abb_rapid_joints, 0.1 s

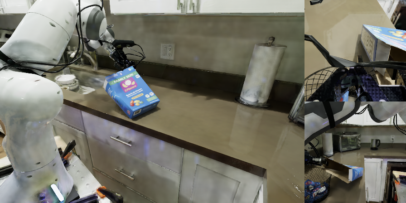R joints 24 46 27 -71 -55 66 -44, 548 240 141, -2 -86 -52, -99 -5 12, 41. Camera -25 -490 427, 63 63 -45, 71 -70 1
MoveAbsJ [24.4,46.4,26.6,-71.2,-54.6,65.6,-44.4], vmax, fine, tool0;
g_MoveTo 41.3;

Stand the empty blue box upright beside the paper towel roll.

MoveAbsJ [21.0,43.7,27.5,-77.5,-52.9,69.1,-41.2], vmax, fine, tool0;
g_MoveTo 41.8;
